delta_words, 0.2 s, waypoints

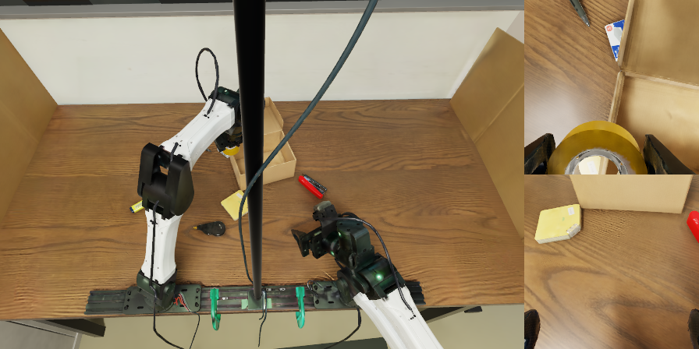R 134 797 361, -50 52 69, 84 12 53, 91. L -97 740 609, -20 92 33, 88 1 48, 54. Camera 907, 1 83 55, 100 -1 0

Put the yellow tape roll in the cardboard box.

R right 0 L right 32 up 12 away 17 tipaway 2 ccw 2 close 5
